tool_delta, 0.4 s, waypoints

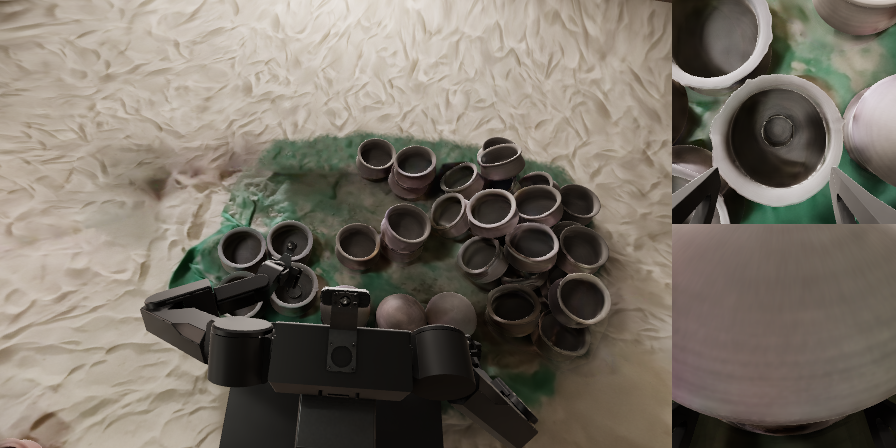R 465 1459 389, -5 54 84, 100 0 7, 100. L -130 1246 560, 19 88 43, 90 1 -43, 67. Camera 1498, 2 86 52, 100 -2 0

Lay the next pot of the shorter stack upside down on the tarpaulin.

R530500522503505499500 L500500500500500500501
